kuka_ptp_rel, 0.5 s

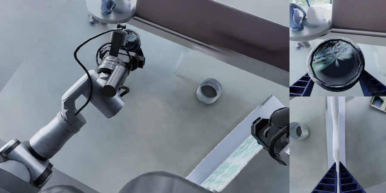R joints -68 -66 51 -121 -73 92 2, 368 -200 217, 25 -5 -97, -40 -92 -5, 6. L joints -13 25 -12 -108 -10 56 49, 522 280 136, 85 16 -50, 18 -98 0, 81. Camera 132 33 875, 32 15 -94, 43 -90 0

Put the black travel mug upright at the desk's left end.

R: GRIP(0.0)
L: PTP_REL {A1 1.95, A2 -1.91, A3 5.43, A4 -0.05, A5 -5.99, A6 4.32, A7 -4.89}
L: GRIP(40.8)
